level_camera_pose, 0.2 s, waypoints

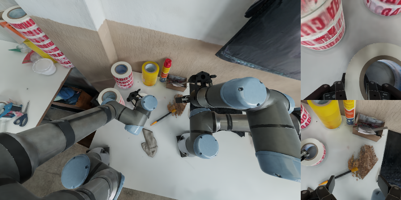R 225 481 208, -5 94 34, 99 0 15, 87. L -54 708 230, -26 94 23, 66 0 75, 37. Camera 751, 6 92 38, 100 -7 0
R556620302495594534599500515087 L487677307474594523566500575037

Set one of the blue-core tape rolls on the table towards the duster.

L487677307474594522566500575000
